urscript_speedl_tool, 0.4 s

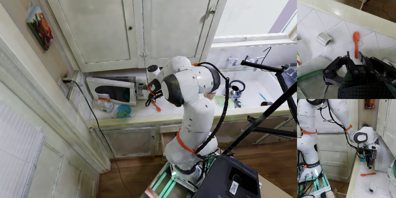R 71 946 774, 14 98 13, -91 18 -38, 38. Camera 1051, 0 78 63, 100 0 0

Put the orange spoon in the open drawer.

speedl(in_tool([-0.024, -0.003, -0.001, -0.02, -0.02, -0.02]), a=5)
rq_move(145)
